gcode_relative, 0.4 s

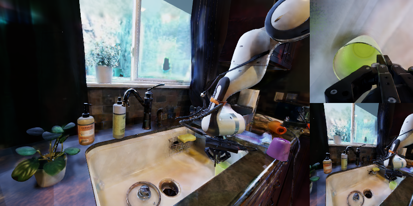R 431 -43 -125, -7 -6 -100, 85 52 -9, 4. Camera 122 604 324, 81 -54 -20, -54 -84 7

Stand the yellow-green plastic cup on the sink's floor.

G91 G1 X-0.2 Y0.0 Z-8.5 A0.0 B0.0 C0.0 S0.0
